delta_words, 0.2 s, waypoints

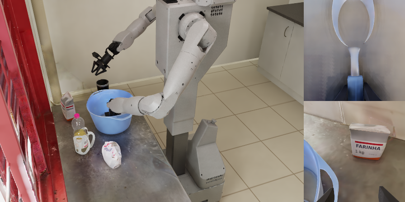R -381 1017 1824, -62 58 -53, -64 1 77, 44. L -258 1280 1624, -14 91 39, 94 0 33, 15. Base. Head 0 61. Camera 1307, 0 56 83, 100 0 0

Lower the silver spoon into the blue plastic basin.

R right 0 open 1 L left 2 up 1 tipaway 0 open 25
